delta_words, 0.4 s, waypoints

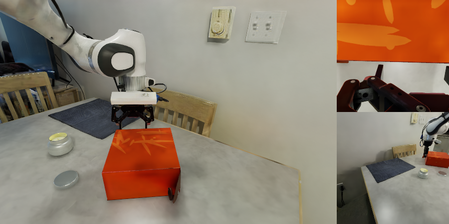R -121 335 559, -2 100 -2, -99 -3 -13, 88. Camera 416, 1 41 91, 100 -3 0

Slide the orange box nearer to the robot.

R left 10 down 10 near 60 tipaway 1 ccw 9 tipright 1
